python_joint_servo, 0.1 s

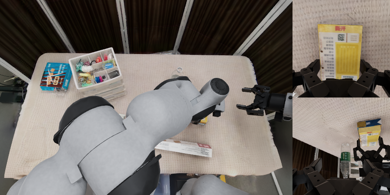R joints -47 12 0 -131 53 107 -8, 422 -456 181, 38 72 -58, -89 46 0, 85. L joints -48 37 -6 -105 6 142 -2, 386 -268 47, 0 -1 -100, -99 16 0, 79. Camera 148 -13 858, 37 0 -93, 1 -100 1
right.servo_j([-0.827, 0.208, -0.003, -2.283, 0.930, 1.863, -0.147])
right.gripper.move(0.085)
left.servo_j([-0.830, 0.650, -0.106, -1.835, 0.099, 2.481, -0.042])
left.gripper.move(0.079)

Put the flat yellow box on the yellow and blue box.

left.servo_j([-0.833, 0.655, -0.104, -1.823, 0.102, 2.470, -0.047])
left.gripper.move(0.085)
